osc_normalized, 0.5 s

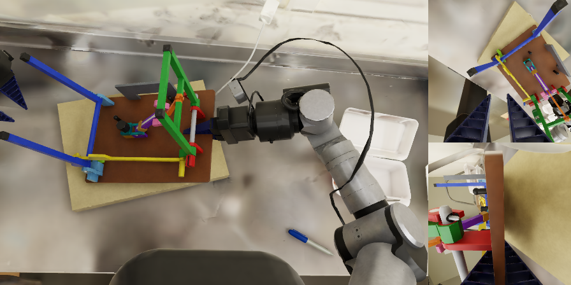R 422 -32 135, 3 92 -39, -2 -39 -92, 9. L 374 263 314, -5 -26 -96, 77 -62 13, 27. Camera 142 10 878, 32 -13 -94, 1 -99 14

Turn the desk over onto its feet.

[0.000, 0.000, 0.000, 0.000, 0.000, 0.000, 1.00, -0.175, 0.287, -0.014, 0.182, -0.190, -0.517, 0.46]
